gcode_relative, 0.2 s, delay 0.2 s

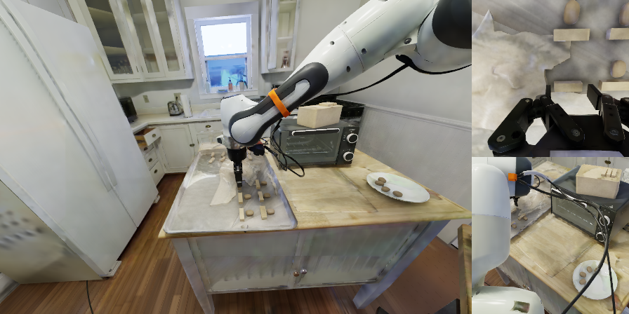R 708 167 38, -1 0 -100, -79 61 0, 59. Camera 298 483 428, 71 -53 -47, -63 -78 -7

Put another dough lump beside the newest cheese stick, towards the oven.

G91 G1 X-22.2 Y-19.2 Z4.8 A0.0 B-0.1 C-4.3 S59.1
